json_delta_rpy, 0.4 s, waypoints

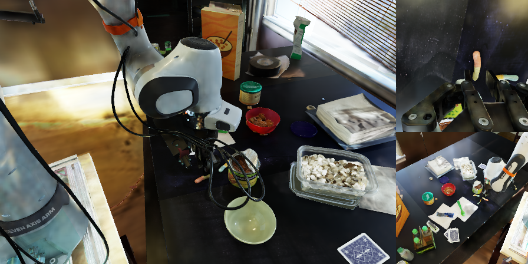R 380 -36 56, 0 0 -100, 11 99 0, 28. Camera 148 -411 553, 39 66 -64, 85 -53 -3

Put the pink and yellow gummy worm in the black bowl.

{"arm": {"position": {"x": -4.6, "y": 5.3, "z": -42.2}, "rotation": {"roll": 0.2, "pitch": 0.3, "yaw": 0.7}, "grip": 0.32}}
